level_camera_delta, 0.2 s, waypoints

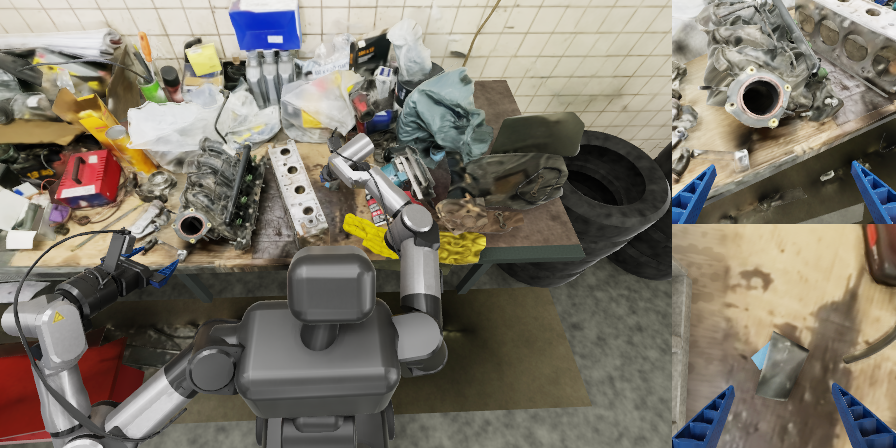R 4 971 781, -15 88 45, 95 -1 32, 75. L -454 804 390, 30 57 77, 93 0 -36, 101. Camera 1044, 0 85 52, 100 0 0

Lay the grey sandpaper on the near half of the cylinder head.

R498501500500500500499
